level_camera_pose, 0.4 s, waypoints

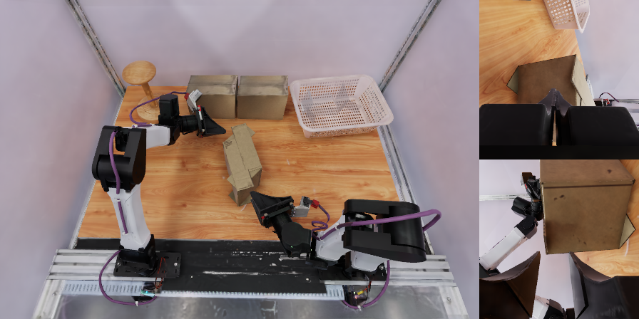R 38 735 298, -37 11 92, 5 99 -9, 40. L -75 737 559, 93 23 31, 33 -87 -36, 0. Camera 859, -1 86 51, 100 2 0
R510684325463511592505599491040 L481684390593523531533413464000

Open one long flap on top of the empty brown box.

R507681330463504593499600495040 L488686391592523532534413466000
